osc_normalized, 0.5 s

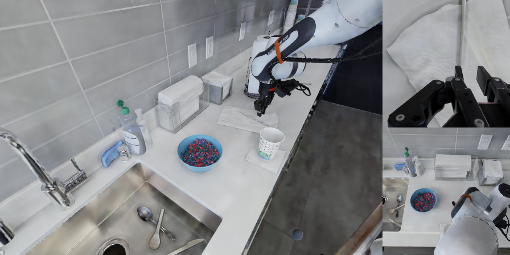R 613 -154 60, 0 0 -100, -16 99 0, 26. Camera 156 507 584, 67 -39 -63, -53 -85 -4

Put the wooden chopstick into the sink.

[0.002, 0.001, 0.001, 0.000, 0.000, 0.000, 0.41]
